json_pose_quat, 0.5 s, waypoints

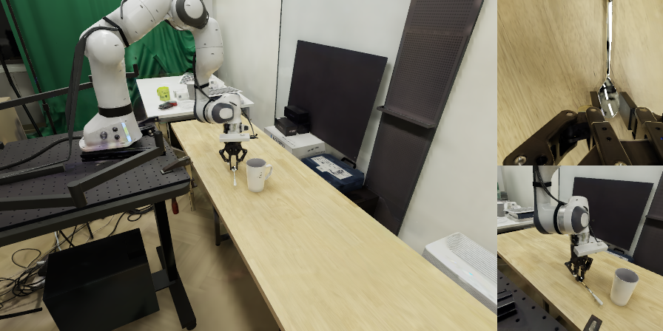R 446 -70 17, -9 -20 -98, -91 42 0, 23. Camera -55 -1130 685, 42 76 -49, 88 -48 0
{"arm": {"position": [0.446, -0.070, 0.017], "rotation": [0.093, 0.535, -0.838, 0.060], "gripper": 0.023}}

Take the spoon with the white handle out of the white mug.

{"arm": {"position": [0.444, -0.070, 0.018], "rotation": [0.093, 0.533, -0.839, 0.057], "gripper": 0.005}}
